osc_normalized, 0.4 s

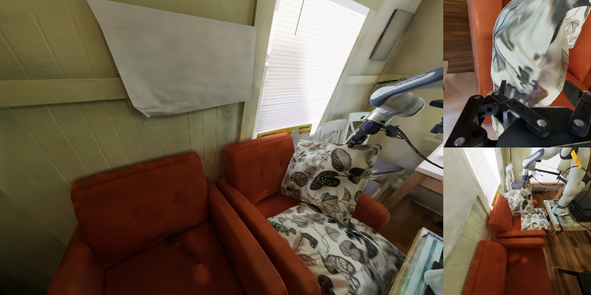R 472 -363 141, 9 43 -90, 0 90 43, 88. Camera 256 663 548, 73 -45 -52, -50 -86 3

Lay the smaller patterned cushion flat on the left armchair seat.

[0.010, 0.086, 0.038, -0.016, -0.005, 0.006, -0.99]
